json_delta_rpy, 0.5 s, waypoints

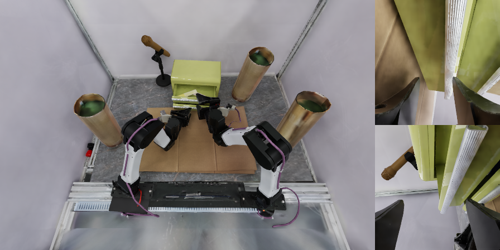R 442 8 154, 97 24 -9, -8 -2 -100, 84. L 437 66 53, 97 -19 -17, 17 -6 98, 42. Camera -98 6 853, 49 7 -87, 8 -100 -3

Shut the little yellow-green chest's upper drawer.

{"right": {"rotation": {"roll": -0.1, "pitch": 0.1, "yaw": 0.0}, "grip": 1.00}, "left": {"position": {"x": 6.7, "y": -2.3, "z": 10.1}, "rotation": {"roll": -1.4, "pitch": -1.3, "yaw": 1.2}, "grip": 0.50}}
